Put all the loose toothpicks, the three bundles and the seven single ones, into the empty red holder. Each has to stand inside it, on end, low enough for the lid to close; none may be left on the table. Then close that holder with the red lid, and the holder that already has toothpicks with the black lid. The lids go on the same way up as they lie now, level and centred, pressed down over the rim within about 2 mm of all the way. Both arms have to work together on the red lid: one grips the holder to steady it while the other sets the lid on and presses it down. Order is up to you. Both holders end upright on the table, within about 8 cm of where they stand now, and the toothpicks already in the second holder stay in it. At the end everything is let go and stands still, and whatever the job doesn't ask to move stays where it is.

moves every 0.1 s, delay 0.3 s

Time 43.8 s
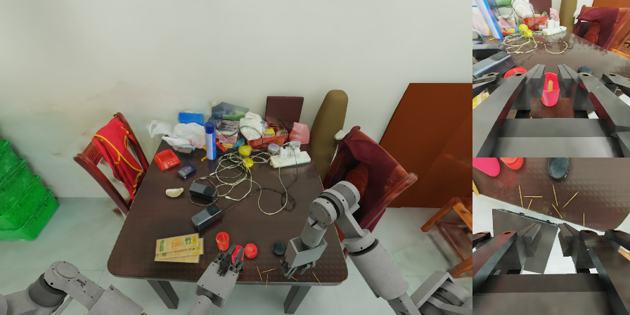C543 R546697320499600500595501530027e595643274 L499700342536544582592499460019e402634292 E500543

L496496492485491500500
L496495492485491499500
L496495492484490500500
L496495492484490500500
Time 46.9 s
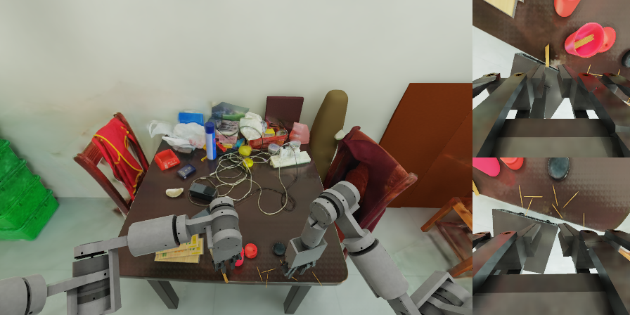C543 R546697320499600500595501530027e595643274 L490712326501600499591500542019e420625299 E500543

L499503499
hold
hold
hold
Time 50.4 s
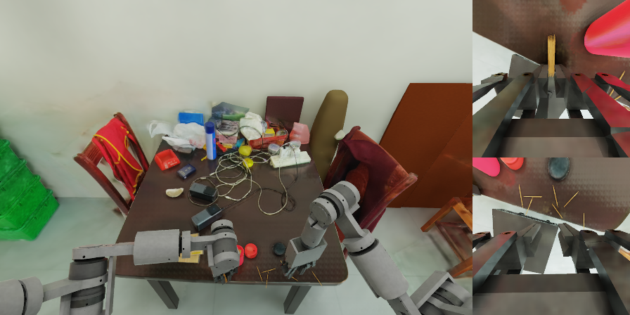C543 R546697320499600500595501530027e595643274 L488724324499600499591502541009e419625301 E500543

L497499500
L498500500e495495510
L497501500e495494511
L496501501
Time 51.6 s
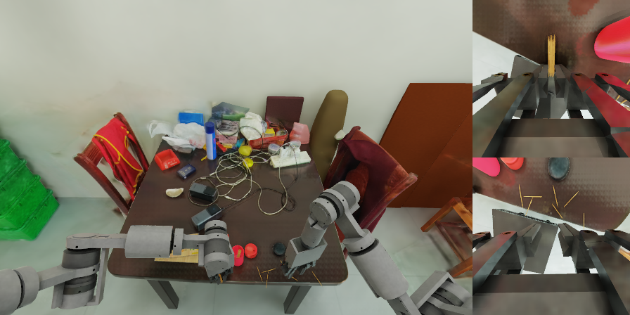C543 R546697320499600500595501530027e595643274 L484725324499600499591502541009e414623306 E500543

hold
hold
hold
hold
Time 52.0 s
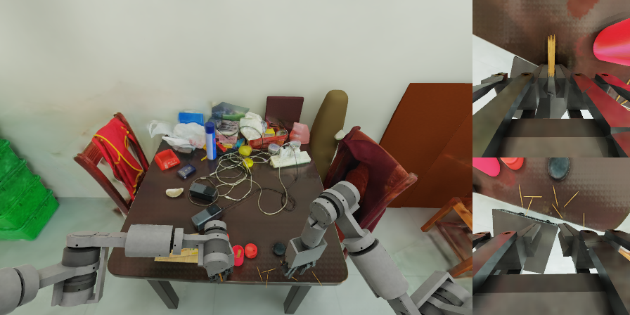C543 R546697320499600500595501530027e595643274 L484725325499600500591501541009e413623307 E500543

L500500500500500500512
L500500500500500500512
L500500500500500500508
hold
hold
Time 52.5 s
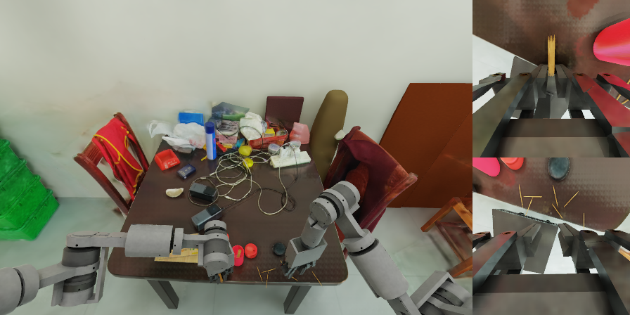C543 R546697320499600500595501530027e595643274 L484725325499600500591501541018e413623307 E500543

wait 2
L499496500
L499492500
L498495504
L497499508
L498500508
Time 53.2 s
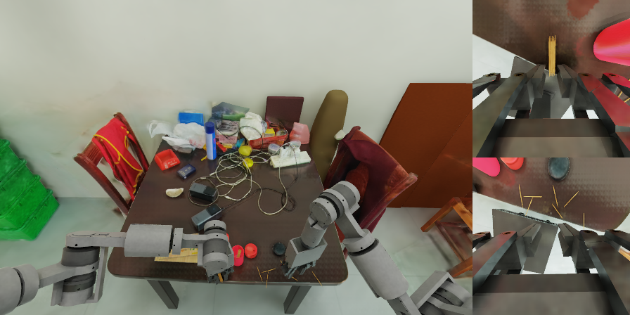C543 R546697320499600500595501530027e595643274 L483725324499600500591501541019e413623307 E500543

L498500506e497494508
L498500505e496494509
L498499506
L499499504
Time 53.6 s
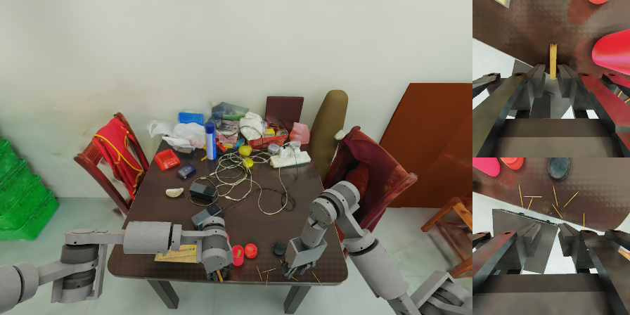C543 R546697320499600500595501530027e595643274 L482724327499600499591502541019e412622308 E500543

L499500504
L499500504
L498500504
L498500503
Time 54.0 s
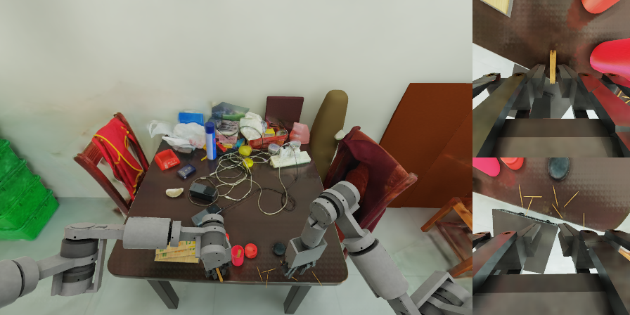C543 R546697320499600500595501530027e595643274 L481724329499600499591501541019e412620310 E500543

L499500503e496496506
L500500503e497495507
L499500503500500499500
L499500503
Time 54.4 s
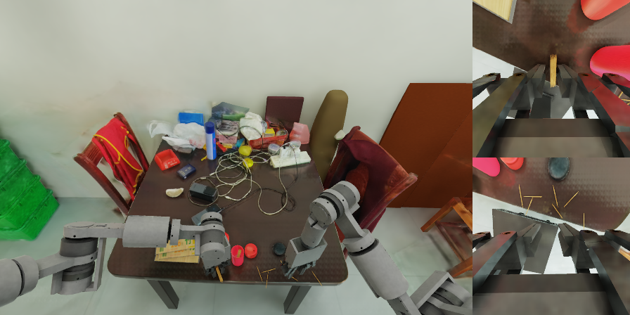C543 R546697320499600500595501530027e595643274 L481724330499600499591501541019e411620311 E500543

L499500503
L499500503
L499500503
L499500503
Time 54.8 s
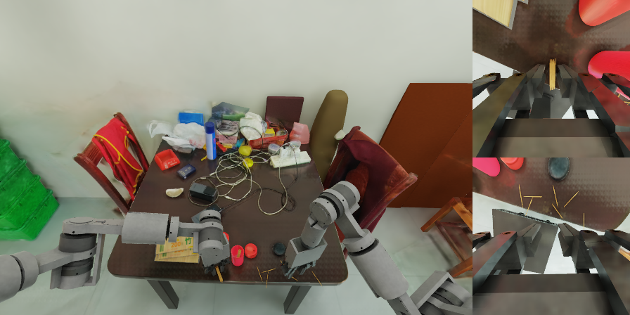C543 R546697320499600500595501530027e595643274 L480724331499600500591501541019e410619313 E500543

L499500503
L499499502
hold
Le499496504
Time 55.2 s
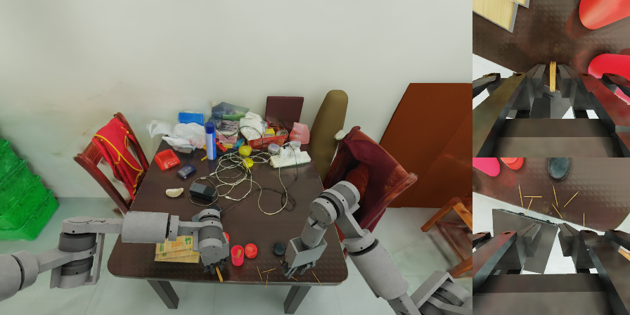C543 R546697320499600500595501530027e595643274 L480724333499600499591501541019e410618313 E500543

Le500496504
hold
hold
hold
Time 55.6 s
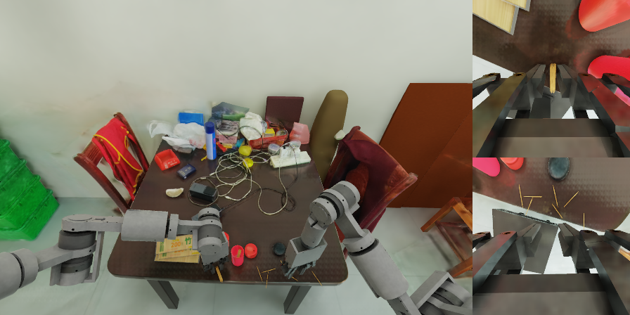C543 R546697320499600500595501530027e595643274 L479724333499600499591501541019e410618314 E500543

L501502500
L501503501
L500503501
L500502500
L500502500
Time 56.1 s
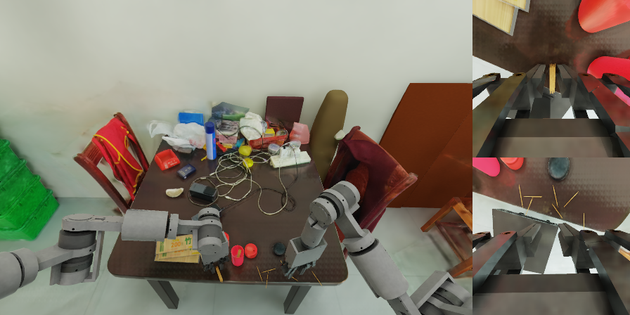C543 R546697320499600500595501530027e595643274 L479725334499600500591501542019e410618314 E500543

L500503500
L501503500
L500502500
hold
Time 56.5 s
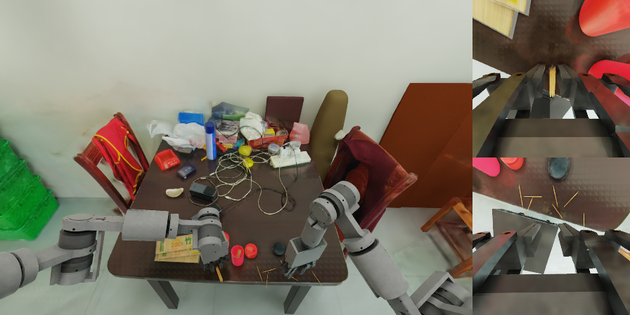C543 R546697320499600500595501530027e595643274 L479725334499600500591501542019e410618314 E500543

hold
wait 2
L500500500501500500489
L501500500501500500489
L500500500500500500493
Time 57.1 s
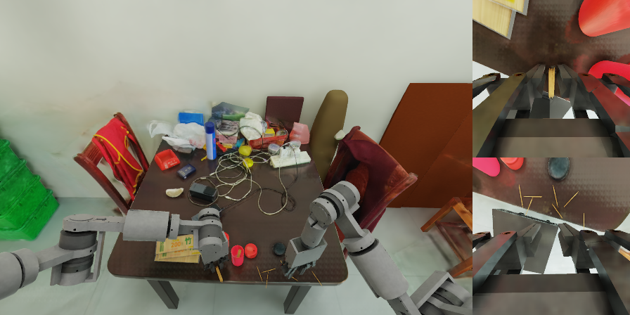C543 R546697320499600500595501530027e595643274 L479726335499600500591500542019e410618314 E500543

hold
hold
hold
hold
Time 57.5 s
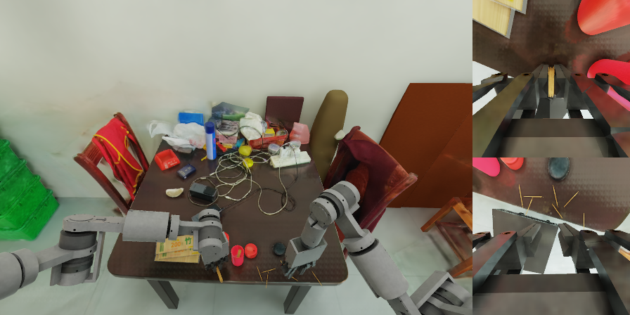C543 R546697320499600500595501530027e595643274 L479726334500600501591500541009e410618314 E500543

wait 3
L501494500
L501488501501501500500
L502486503504503500500
L503485504507504500500
L504484505507504500500
L505485505507504500500
L505485505507505500500
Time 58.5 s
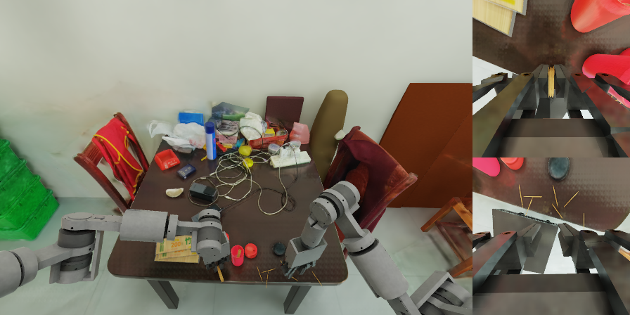C543 R546697320499600500595501530027e595643274 L481721334500600504592498539009e409617315 E500543

L505485505507505500500
L505485505507504500500
L505485504507505500500
L505485505507505500500
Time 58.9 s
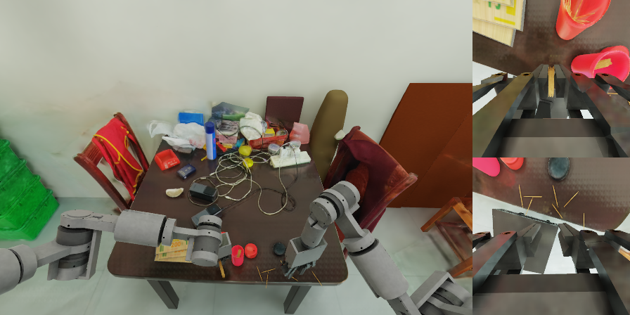C543 R546697320499600500595501530027e595643274 L483715336501599514595495532009e409616316 E500543

L505485505507504500500
L505485504507504500500
L506485503507505500500
L506485504507505500500
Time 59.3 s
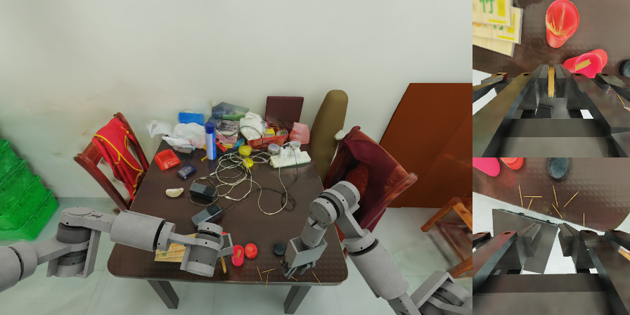C543 R546697320499600500595501530027e595643274 L485708338502597525597492524009e409615317 E500543

L505485504507504500500
L506485505507504500500
L507486505507505500500e505493505
L506490505507504500500e504494504
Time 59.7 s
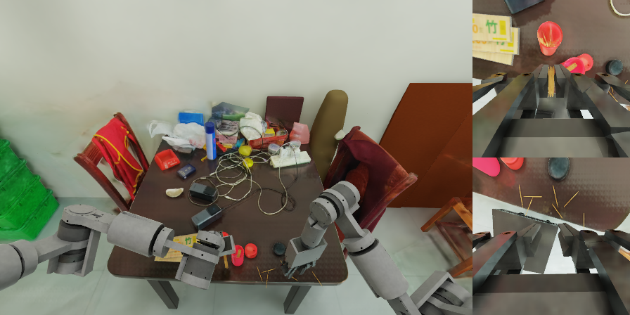C543 R546697320499600500595501530027e595643274 L487702339504594535598490517009e410614318 E500543

L505493504507504500500
L505495503506505500500
L505496503506505500500
L506497504507504500500
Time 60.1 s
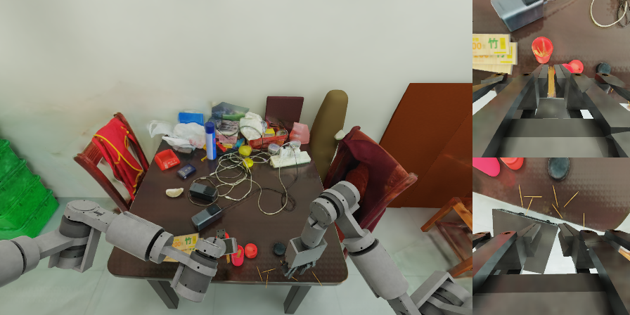C543 R546697320499600500595501530027e595643274 L490697342506589544599488509009e411612319 E500543

L507498505507504500500
L508498506507505500500
L509497506507505500500
L508497506507504500500
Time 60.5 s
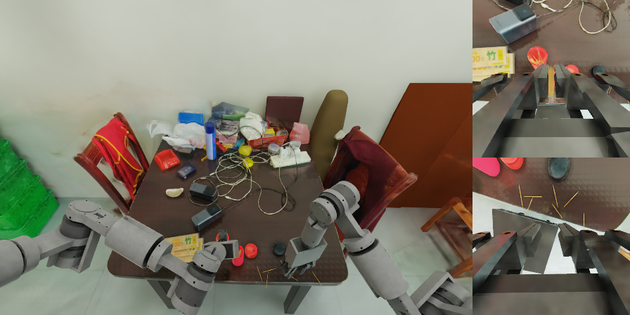C543 R546697320499600500595501530027e595643274 L492695344509584553599488501009e412612318 E500543

L508498506507504500500
L507501505507505500500
L506503504507505500500
L505504501507504500500
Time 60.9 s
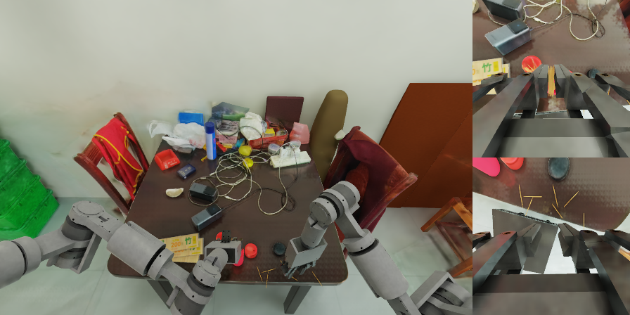C543 R546697320499600500595501530027e595643274 L495694347513578561599489493009e414613318 E500543

L503506499507504500500
L502506498507505500500
L501506497506505500500
L501506496506504500500
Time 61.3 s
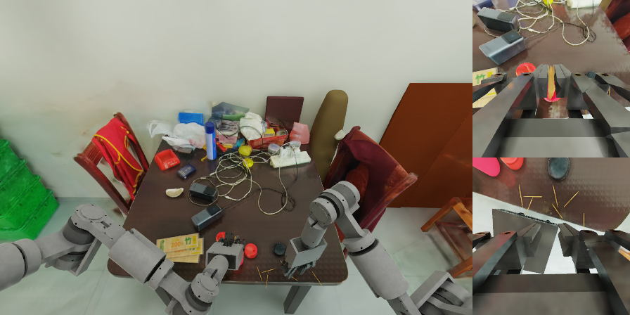C543 R546697320499600500595501530027e595643274 L498695348517571568598490485009e415614316 E500543

L501506496507504500500
L501506497507505500500
L501505497507505500500
L501503498504503500500
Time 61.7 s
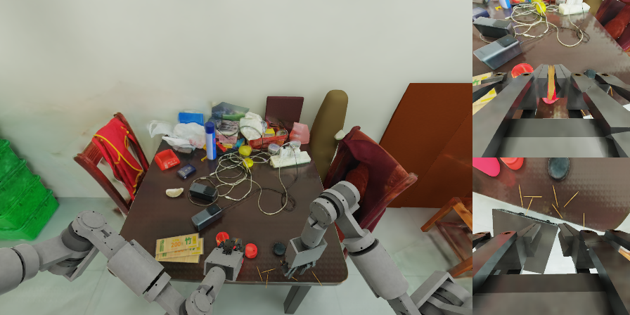C543 R546697320499600500595501530027e595643274 L499697347522564573597492478009e415617313 E500543

L501503497503503500500
L500503497505503500500
L500503498504502500500
L500503498504503500500
